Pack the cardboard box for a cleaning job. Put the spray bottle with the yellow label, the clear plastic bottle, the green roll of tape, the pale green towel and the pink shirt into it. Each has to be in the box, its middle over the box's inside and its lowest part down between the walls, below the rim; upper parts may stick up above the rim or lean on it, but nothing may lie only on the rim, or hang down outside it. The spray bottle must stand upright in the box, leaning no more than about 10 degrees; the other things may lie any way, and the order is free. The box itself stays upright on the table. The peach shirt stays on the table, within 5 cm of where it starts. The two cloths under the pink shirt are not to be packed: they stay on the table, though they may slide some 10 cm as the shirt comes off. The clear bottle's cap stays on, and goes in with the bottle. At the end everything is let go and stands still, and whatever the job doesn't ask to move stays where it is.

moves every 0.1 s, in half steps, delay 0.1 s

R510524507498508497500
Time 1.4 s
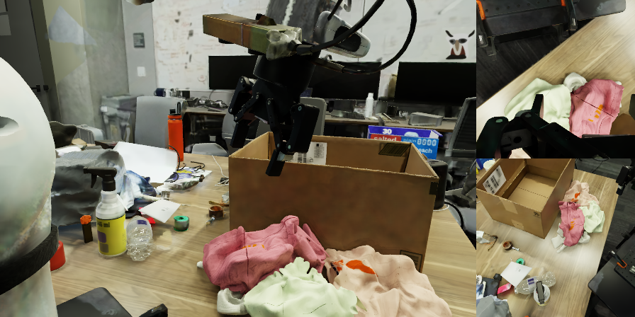C515 R504528364471595508447477582087e440423283

R520546513495516494500
R535586526492530489500
R545618534488540484500
R554642539486548481500
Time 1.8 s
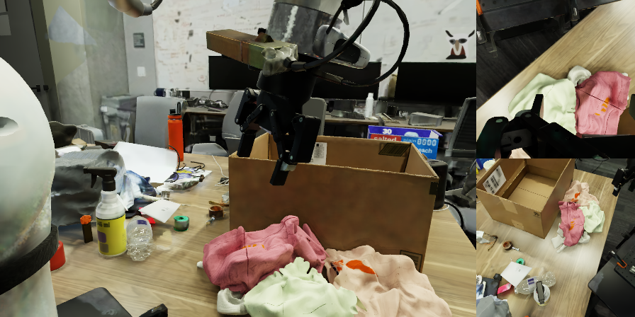C515 R507534366476597509453481586087e443422286

R558656541486552481500
R561660542486554481500
R564662542483554480500
R563652540484550482500
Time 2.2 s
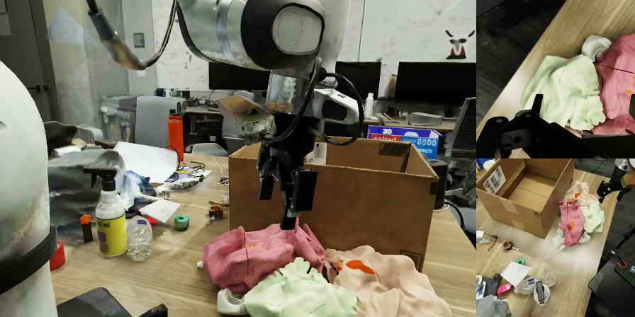C515 R515555372488599507475490596087e455421300

R560644540484548482500
R553616540489540486500
R545594536492532489500
R533558528495520494500
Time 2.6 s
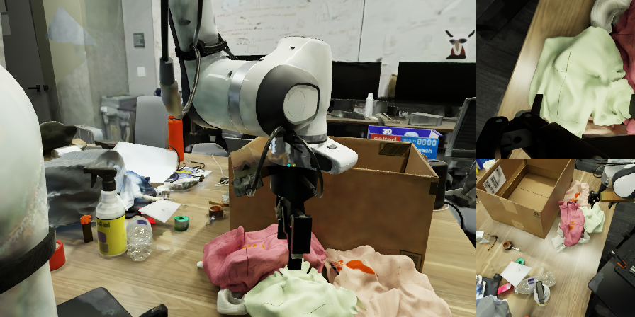C515 R522575376498600501496499600087e471424316

R526530518498512497500
R520510510500506497500
R516500505
R514498502
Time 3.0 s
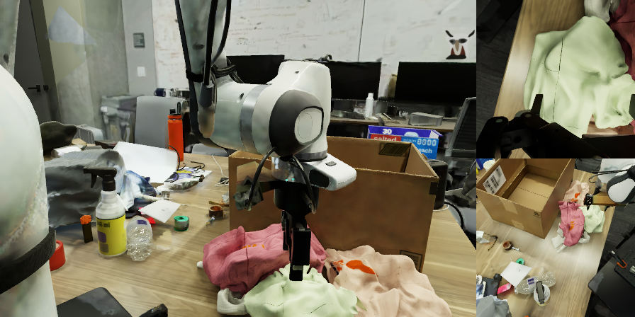C515 R524581379499600500502500600087e477427322

R511498502
R510498500
R506500501
hold
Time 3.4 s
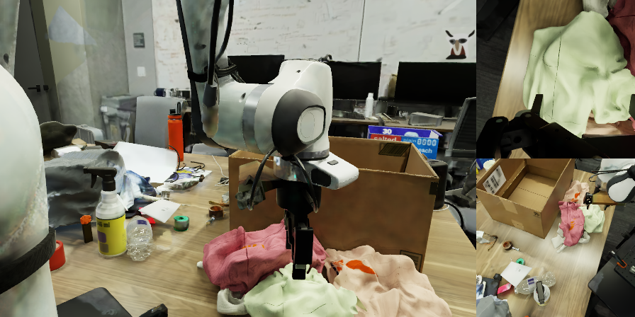C515 R525580379500600500503500600087e478427322

hold
hold
hold
R499530498
R500558497
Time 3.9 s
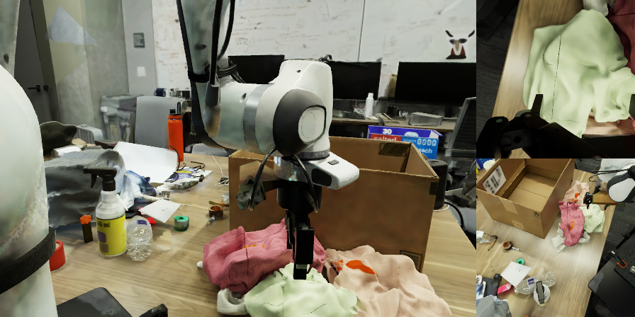C515 R526580379500600501503499600087e478428322

R501590494
R499610496
R499614498
R501612504
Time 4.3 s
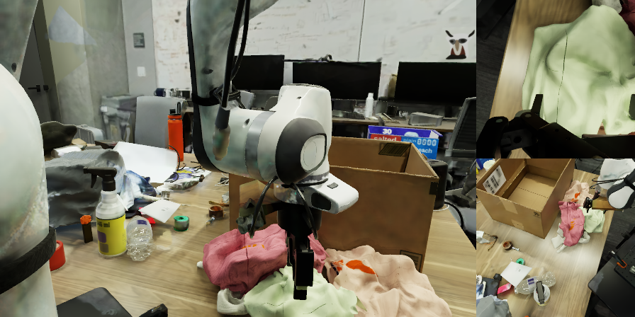C515 R526591378501600501503499600087e485432328

R503600508
R504588509
R504556509497500500483
R503526508499500498483
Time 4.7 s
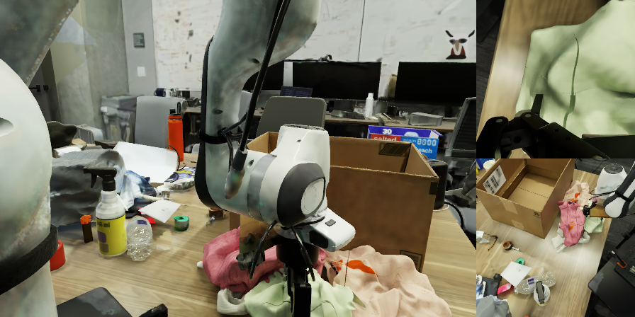C515 R526605378500600501503499600086e493441336

R500508503497500500469
R498504497496500501479
R496506491497500502460
R494510485495502504460
